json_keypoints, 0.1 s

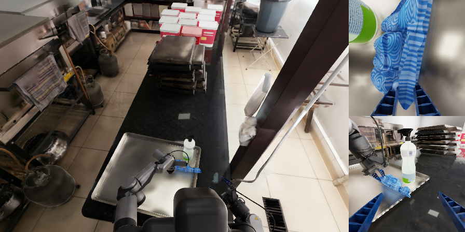R 350 -241 163, 86 49 -14, 49 -87 0, 100. L 518 26 39, 25 -26 -93, -96 4 -27, 22. Camera -61 57 1240, 67 -3 -74, -3 -100 2
{"right": {"points": [246.8, -299.2, 179.9, 321.1, -188.7, 163.5, 379.8, -293.3, 163.0]}, "left": {"points": [487.7, 57.5, 150.8, 498.3, 26.6, 33.5, 538.2, 25.1, 44.8]}}

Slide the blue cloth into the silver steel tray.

{"right": {"points": [246.7, -299.0, 179.7, 320.7, -188.0, 163.3, 379.9, -293.6, 162.9]}, "left": {"points": [501.1, 72.1, 160.3, 528.1, 42.0, 46.9, 546.8, 40.1, 53.6]}}
